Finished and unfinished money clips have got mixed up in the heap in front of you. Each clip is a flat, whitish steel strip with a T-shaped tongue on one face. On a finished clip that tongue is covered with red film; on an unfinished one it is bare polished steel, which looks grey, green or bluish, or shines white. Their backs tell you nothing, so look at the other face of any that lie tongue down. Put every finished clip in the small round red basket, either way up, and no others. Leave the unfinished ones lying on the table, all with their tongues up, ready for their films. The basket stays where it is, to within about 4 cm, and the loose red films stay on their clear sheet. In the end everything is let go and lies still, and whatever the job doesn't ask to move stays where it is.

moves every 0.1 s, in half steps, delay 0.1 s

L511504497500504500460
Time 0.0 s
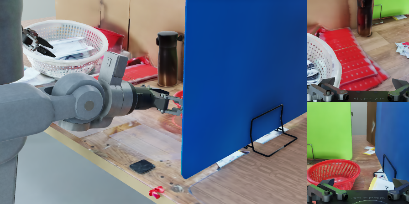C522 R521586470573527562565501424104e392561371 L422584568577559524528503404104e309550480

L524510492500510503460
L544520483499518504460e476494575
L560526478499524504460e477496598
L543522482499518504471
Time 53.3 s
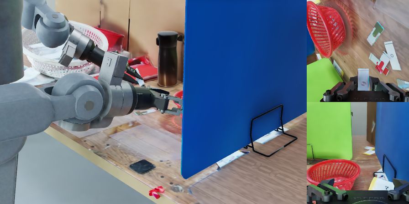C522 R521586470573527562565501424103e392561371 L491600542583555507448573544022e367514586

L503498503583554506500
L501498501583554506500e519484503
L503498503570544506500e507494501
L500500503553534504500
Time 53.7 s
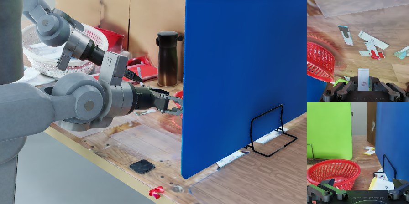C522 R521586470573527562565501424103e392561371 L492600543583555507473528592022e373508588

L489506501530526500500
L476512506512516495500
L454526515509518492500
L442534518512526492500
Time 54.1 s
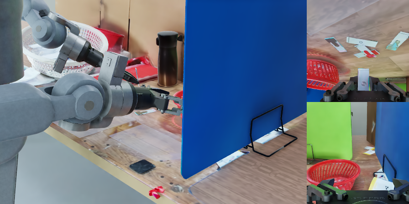C522 R521586470573527562565501424103e392561371 L489601542585552503491509599022e370507588

L457530518508514497500
L464530516507512495500
L459532509511520491500
L460552518508514497500
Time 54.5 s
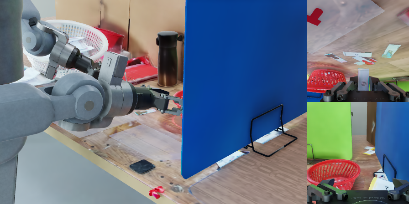C522 R521586470573527562565501424103e392561371 L480606544588547494506502600022e363507587

L482548514503506500500e496524496
L499528504e498524496
L499518504
L501508501501500499515
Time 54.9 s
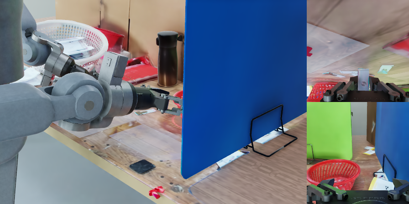C522 R521586470573527562565501424103e392561371 L476614546588547491510500599022e361510587

L504500501501500499515
L503500503500500500511
hold
L496476502
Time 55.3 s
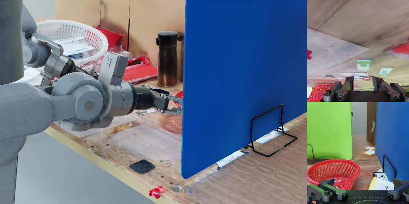C522 R521586470573527562565501424103e392561371 L476615545588547491510500599034e361510586

L489452503
L487438499e437476490
L487440494e437478487
L493462493
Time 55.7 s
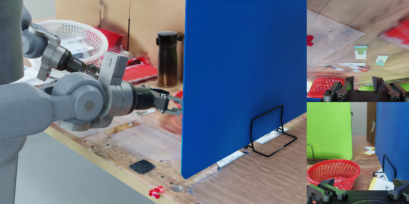C522 R521586470573527562565501424103e392561371 L474606547588547492510499600034e353506586

L498486493
L503496497
L501496499
L501496499
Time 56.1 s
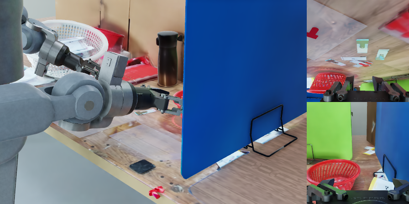C522 R521586470573527562565501424103e392561371 L473604546588547491510500599034e349505585

L501498499
L501498499
hold
L501498499477488501500
L501500499453474504500
L500502500428462509500
L499502499411454510500
L499498501407450508500
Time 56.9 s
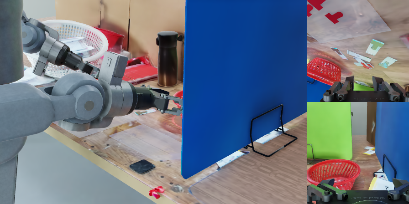C522 R521586470573527562565501424103e392561371 L473603546588547491488540591034e349506584

L497502503407448508500e478516491
L497502503407448511500e477518490
L497504500407450511500
L499502499407450508500
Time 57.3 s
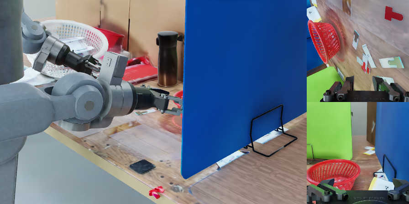C522 R521586470573527562565501424103e392561371 L473603546588547491458584534034e345508583

L499502499406450510500
L497504500406450510500
L497502503407450508500
L496506502406450510500
